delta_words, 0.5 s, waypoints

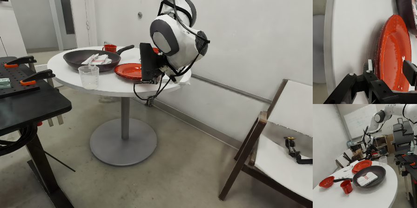R -32 266 694, -51 58 63, -15 -79 59, 50. Camera 336, 6 52 85, 99 -11 0

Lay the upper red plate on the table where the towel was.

R down 14 away 22 tipaway 0 close 1
